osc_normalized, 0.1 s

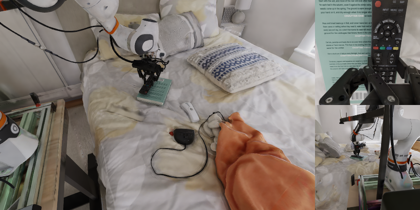R 605 265 55, -6 0 -100, -79 61 5, 48. Camera 398 -432 590, 25 66 -71, 93 -36 -1

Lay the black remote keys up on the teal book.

[0.000, 0.000, 0.000, 0.000, 0.000, 0.000, 0.83]
